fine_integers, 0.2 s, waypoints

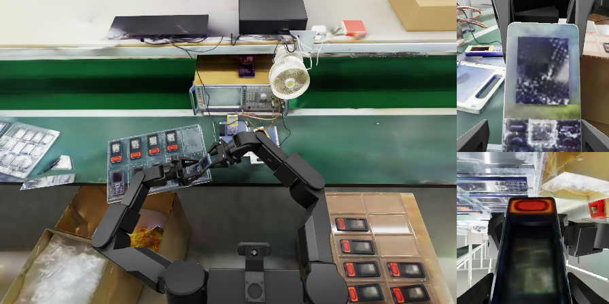R 486 165 899, -23 85 -48, -96 -26 0, 53. L 477 217 855, 27 -96 -9, -96 -27 3, 67. Camera -123 48 1860, 56 3 -83, 2 -100 -3
48638,16481,89852,-18058,13784,10706,5328,47722,21721,85453,14936,-10976,13329,6715

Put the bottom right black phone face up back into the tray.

48679,16415,89842,-18045,13766,10680,4283,47560,20789,86441,14686,-11284,13398,6782
